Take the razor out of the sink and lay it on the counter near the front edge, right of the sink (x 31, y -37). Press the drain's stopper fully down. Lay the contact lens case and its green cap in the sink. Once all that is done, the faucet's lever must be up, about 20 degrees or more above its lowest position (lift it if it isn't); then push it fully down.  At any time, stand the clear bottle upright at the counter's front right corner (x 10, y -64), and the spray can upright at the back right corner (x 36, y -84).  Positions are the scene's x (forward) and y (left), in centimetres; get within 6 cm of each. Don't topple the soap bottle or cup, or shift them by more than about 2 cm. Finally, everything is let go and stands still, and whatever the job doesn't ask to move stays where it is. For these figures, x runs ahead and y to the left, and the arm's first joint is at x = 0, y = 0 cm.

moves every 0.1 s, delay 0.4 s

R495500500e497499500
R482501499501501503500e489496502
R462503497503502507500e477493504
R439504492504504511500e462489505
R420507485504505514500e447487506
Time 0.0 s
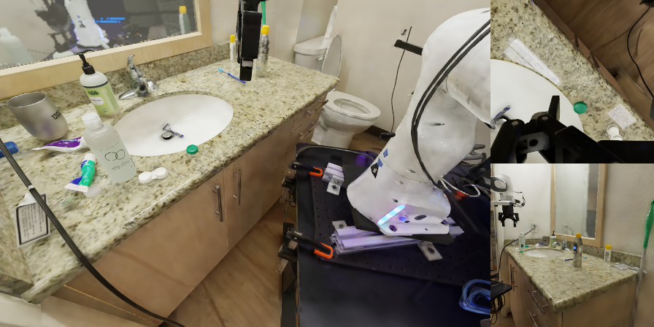C545 R502542355495600498507499400088e616445323

R406509477503506516500e434487506
R398512470502506518500e425489506
R397515464500506519500e421493504
R401516459498506519500e421497502
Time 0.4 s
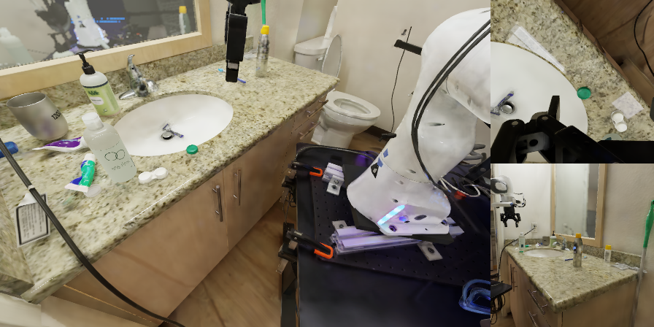C545 R493543354487599502505502400088e612443324

R410516456496505518500e425502500
R422515458495504516500e433505499
R437512463494504513500e445506498
R455508474495503510500e461506498
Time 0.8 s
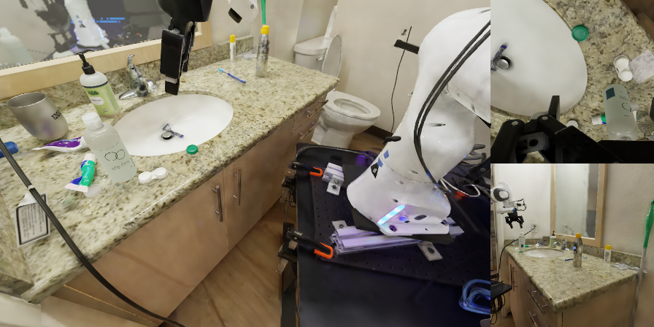C545 R466546345468595506500506400088e595441325

R472503485497503506500e476504499
R483499494498502504500
R490496498498502502500
R493495499
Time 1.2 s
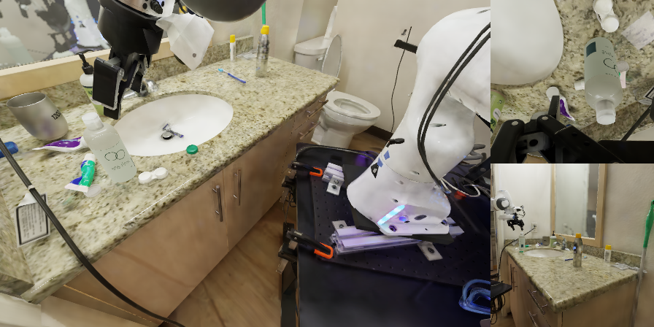C545 R447550334455589504497503400088e579441325

R494495499
R495496499
R496497499
R497499498
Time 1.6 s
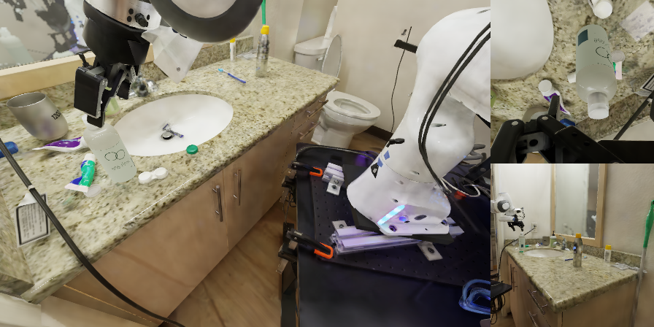C545 R442552331452587503496501400088e573442325

R498500498
R499501498
hold
hold
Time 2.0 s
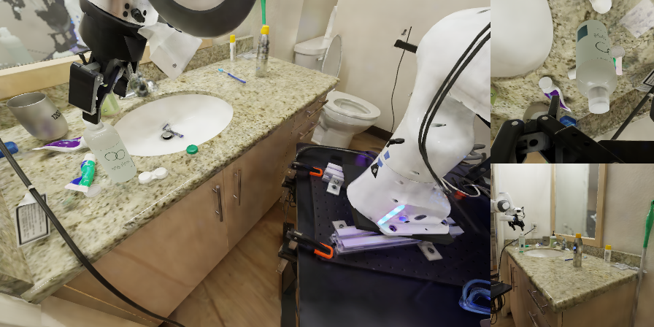C545 R441550331451587502495500400088e573442325

hold
hold
hold
R495508501
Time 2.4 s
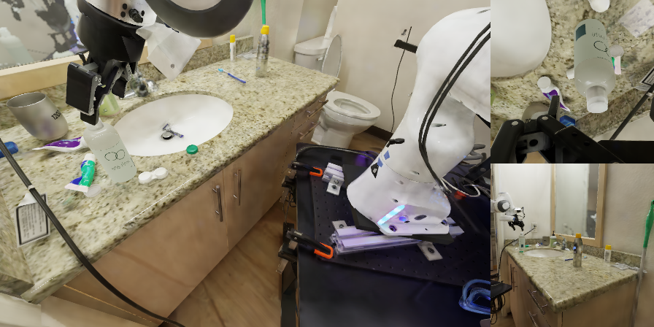C545 R440551331451587502495499400088e572442325

R490517501
R484526501
R481531501
R480530501
R482526501
R486517501
R489512501
R491509500
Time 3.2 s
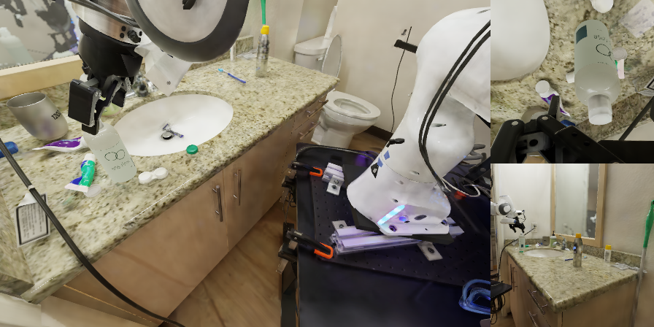C545 R437557331451587502495499400088e566444325

R492508500
R493509500
R493509500
R494508501
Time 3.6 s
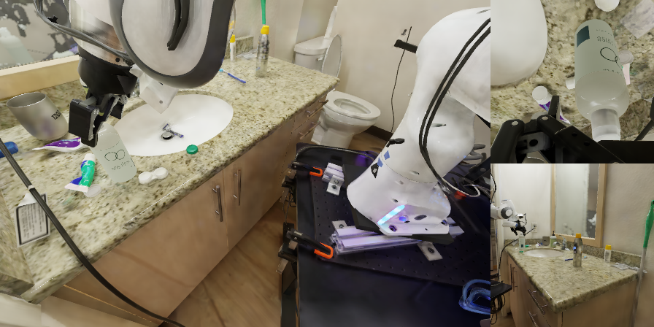C545 R433563331451587502494499400088e559446326

R494507501
R495506501
R496504500
R497502500
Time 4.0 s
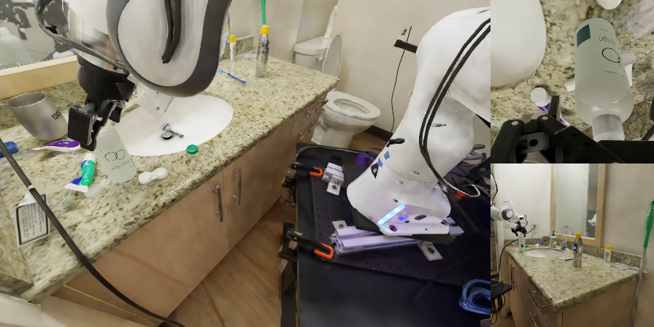C545 R432566331451587502494499400088e556448326

hold
hold
hold
hold
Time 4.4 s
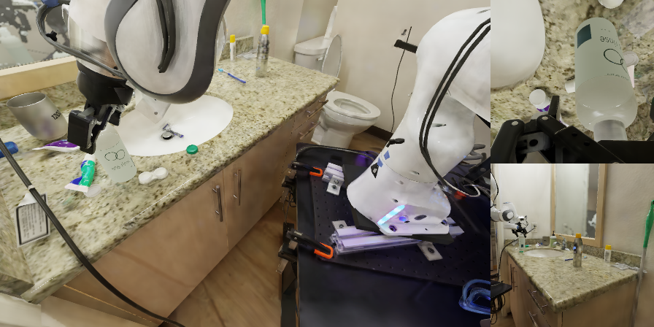C545 R430567331451587502494499400088e554448326

hold
R500500500501499500460
R501500500501499500460
R501500500501499500460
R501500501501500500460
R501500502501500500460
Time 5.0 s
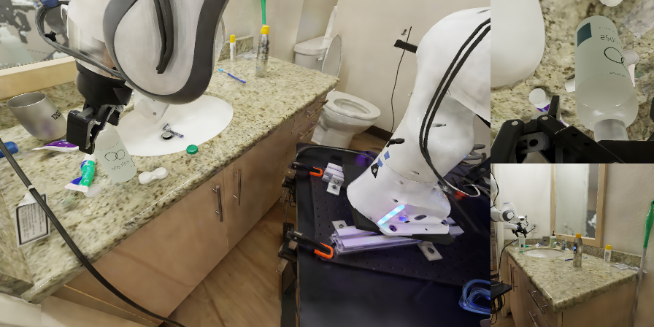C545 R430567331451587502494499400086e554449326

R501500502501500500460
R501501502500500500460
R501501502500500500460
R505488506
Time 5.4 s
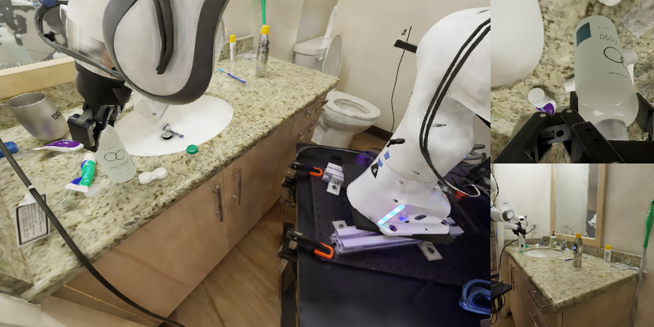C545 R430567331451587502495499400055e554449326

R509475509
R522461521500505500490
R535449530500509500490
R546454535500513499490
R552465536500515499490
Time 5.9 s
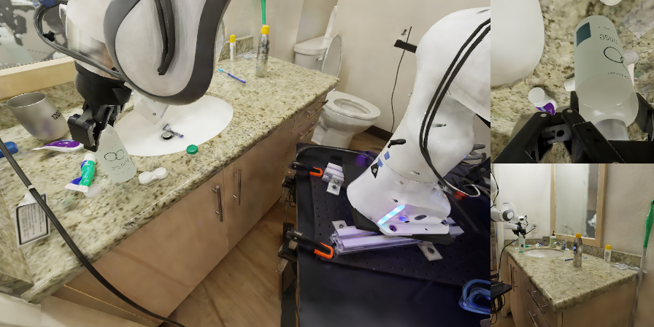C545 R430567331450587502495500400055e555448326

R554478534499517499490
R543487523499513499490
R541490522499513499490
R540490524499514499490
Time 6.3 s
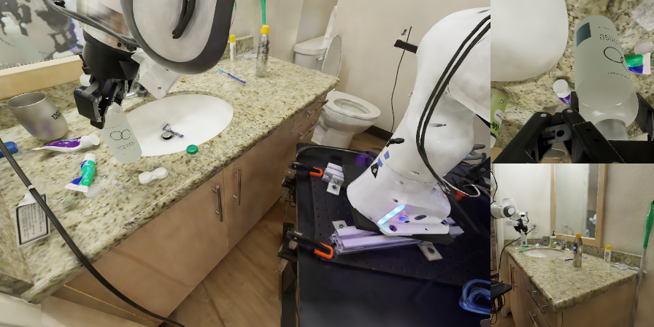C545 R435558340450586507486500401055e562445327

R543489530500516499490
R536488525500513500490
R537488526501512500490
R538488526500513500490
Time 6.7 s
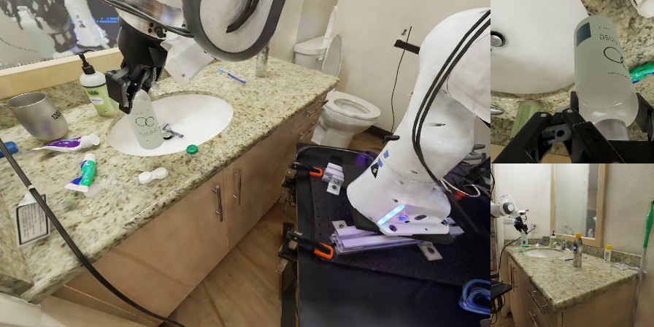C545 R445557349452587514473500404055e572442328

R542488529501514500490
R535488523501512499490
R537487524501512499490
R538487525501512500490
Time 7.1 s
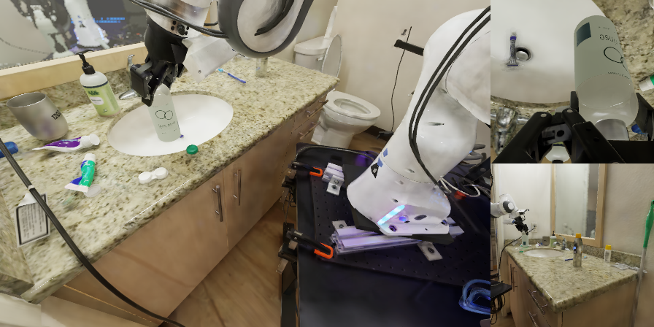C545 R454557357454587519460499408055e577441328

R541488529501513500490
R535489524502510500490
R536489525502510500490
R537489526502511500490
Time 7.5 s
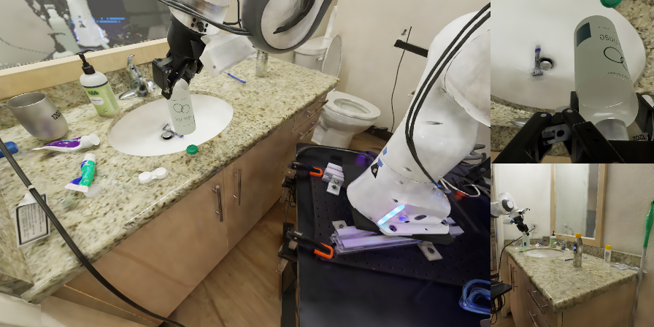C545 R463557365457587524450499414055e583441328

R541489530501512500490
R534488524502510499490
R535488526502509499490
R537488527502509500490
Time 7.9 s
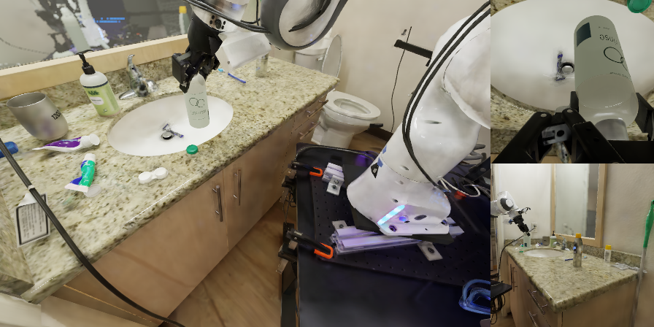C545 R471557373460587528441499419055e588440326

R541489532502510500490
R534489525502508500490
R535489526502508500490
R535489526502508500490
